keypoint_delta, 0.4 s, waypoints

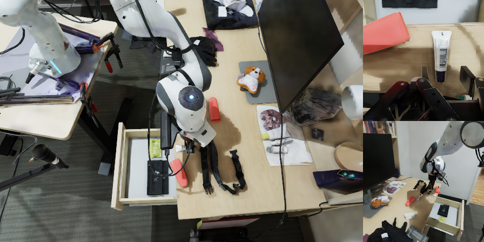R 31 866 336, 0 100 1, -5 -1 100, 46. Camera 919, 0 89 45, 100 0 0

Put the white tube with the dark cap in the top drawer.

R499537501500499494501500503
